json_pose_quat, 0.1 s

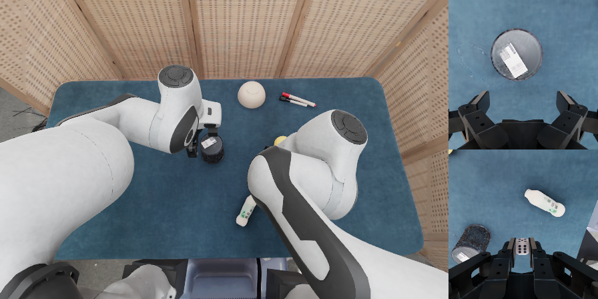R 349 -57 219, -6 31 -95, -99 -13 2, 17. L 464 151 152, -2 0 -100, -99 -11 2, 85. Camera 181 18 880, 34 5 -94, 11 -99 -1
{"right": {"position": [0.349, -0.057, 0.219], "rotation": [0.098, -0.742, 0.650, 0.128], "gripper": 0.017}, "left": {"position": [0.464, 0.151, 0.152], "rotation": [0.007, 0.746, -0.666, -0.009], "gripper": 0.085}}

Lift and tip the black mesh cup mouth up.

{"right": {"position": [0.344, -0.059, 0.222], "rotation": [0.114, -0.741, 0.648, 0.132], "gripper": 0.000}, "left": {"position": [0.473, 0.143, 0.144], "rotation": [0.002, 0.752, -0.659, 0.000]}}
